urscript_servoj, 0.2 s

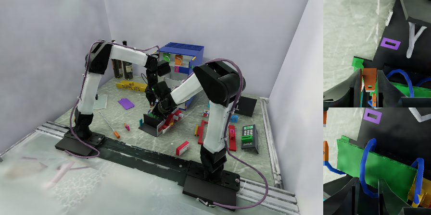R joints 58 92 43 3 17 58, 230 15 62, 62 40 -68, 4 -87 -48, 15. L joints -38 115 91 -58 -8 -38, 310 74 78, 19 2 -98, 4 -100 -1, 13. Camera -447 -266 627, 77 29 -58, 35 -94 0
servoj([1.0060, 1.6058, 0.7530, 0.0604, 0.3032, 1.0094]) # right
rq_move(210) # right
servoj([-0.6643, 2.0088, 1.5898, -1.0143, -0.1429, -0.6715]) # left
rq_move(217) # left

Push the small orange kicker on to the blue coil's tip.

servoj([0.9911, 1.6144, 0.7764, 0.0706, 0.2989, 0.9955]) # right
rq_move(213) # right
rq_move(255) # left
